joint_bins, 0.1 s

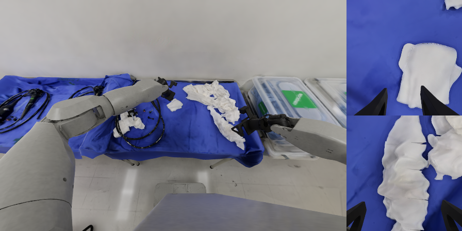R joints -30 -83 58 120 -77 -39 -9, 464 -324 128, 42 26 -87, 53 -85 1, 88. L joints 69 32 -92 -71 82 49 -6, 736 89 69, 33 -23 -92, -60 -80 -2, 39. Torso joints -231. Camera 160 62 716, 54 0 -84, 0 -100 -1

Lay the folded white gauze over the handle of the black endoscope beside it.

128 128 128 128 128 128 128 255 128 124 124 136 122 124 136 112 128
